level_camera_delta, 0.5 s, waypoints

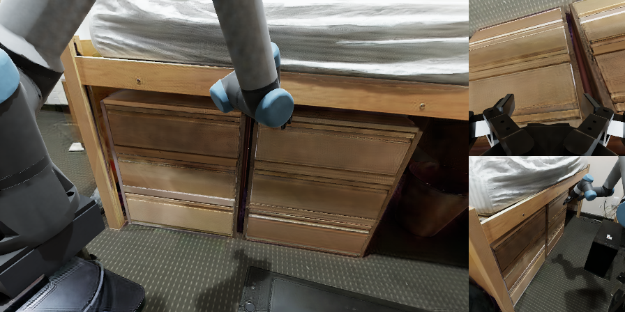R 137 291 754, 22 82 53, -92 -1 39, 85. Camera -128, 2 49 87, 100 -4 0

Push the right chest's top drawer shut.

done
